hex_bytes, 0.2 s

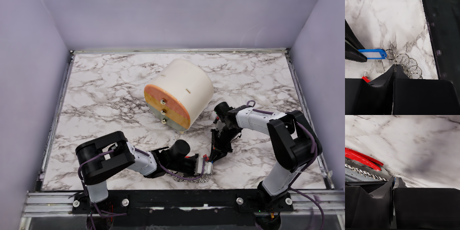R 156 943 332, -40 88 -24, 91 37 -16, 3. L 125 939 274, 89 45 -9, -15 9 -98, 3. Camera 965, 0 87 49, 100 0 0

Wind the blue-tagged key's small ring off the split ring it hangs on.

8077FB7FB7FC7FC7EFFFF7FD7FD7FD800800800FFF
